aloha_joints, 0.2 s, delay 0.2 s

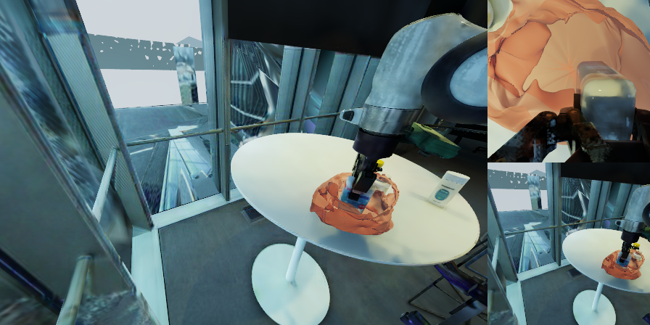R joints 7 11 0 -134 -2 142 -19, 511 69 112, -1 -1 -100, -48 88 0, 41. Camera 381 499 383, 73 -47 -49, -53 -85 2
[0.130, 0.193, 0.004, -2.332, -0.041, 2.484, -0.324, 0.47]

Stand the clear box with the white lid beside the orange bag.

[0.134, 0.185, 0.006, -2.334, -0.035, 2.479, -0.323, 0.02]
